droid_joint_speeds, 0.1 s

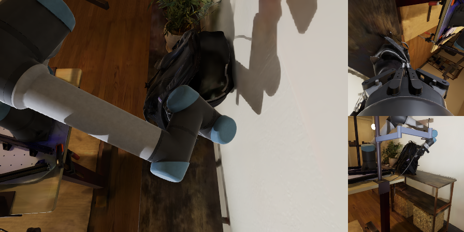R joints -204 -49 71 -70 -69 80, 602 -21 245, -44 58 -69, -77 15 62, 5. Camera 580 -364 903, 3 44 -90, 100 -7 0

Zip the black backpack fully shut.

[0.20, -0.28, 0.06, -0.41, -0.49, 0.16, 1.00]
